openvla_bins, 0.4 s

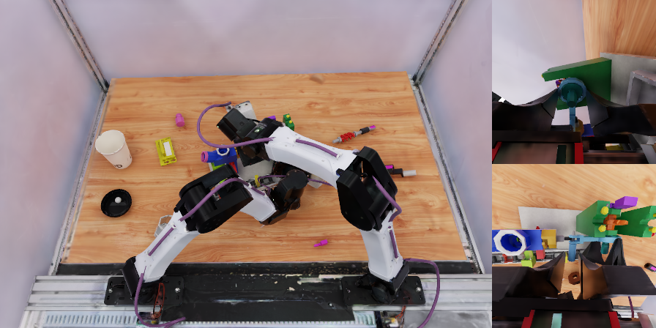R 27 -26 991, 0 -9 100, 93 -36 -3, 27. L 106 -54 1033, 13 -81 58, -15 56 82, 58. Camera 955, -4 -51 -86

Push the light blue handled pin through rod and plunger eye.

128 128 126 128 127 128 0 128 128 128 128 128 128 50
